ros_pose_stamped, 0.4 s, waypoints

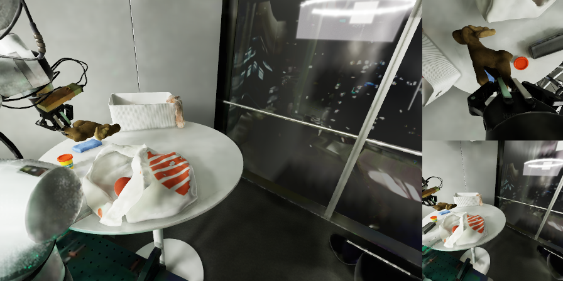R 386 444 143, 30 3 -95, -95 -1 -30, 21. Camera -60 -342 488, 84 32 -44, 38 -92 6
pose: {position: {x: 0.3862, y: 0.4439, z: 0.1432}, orientation: {x: -0.705, y: 0.692, z: -0.097, w: 0.119}}
gripper: {position: 0.0211}

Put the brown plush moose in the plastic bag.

pose: {position: {x: 0.3109, y: 0.3076, z: 0.1914}, orientation: {x: -0.821, y: 0.568, z: -0.001, w: 0.057}}
gripper: {position: 0.0001}
